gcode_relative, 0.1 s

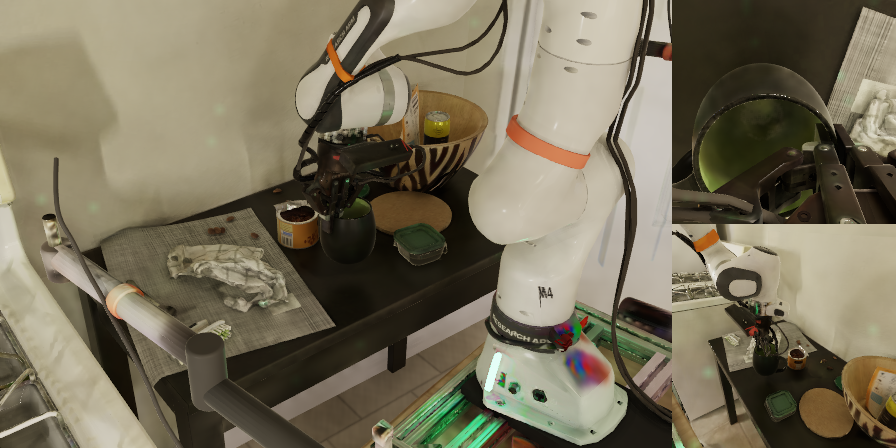R 415 1 132, 1 14 -99, 9 99 14, 8. Camera -427 846 871, 60 -61 -53, -72 -70 0

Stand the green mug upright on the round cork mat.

G91 G1 X6.9 Y-21.9 Z9.9 A-0.2 B0.2 C-3.8 S0.6
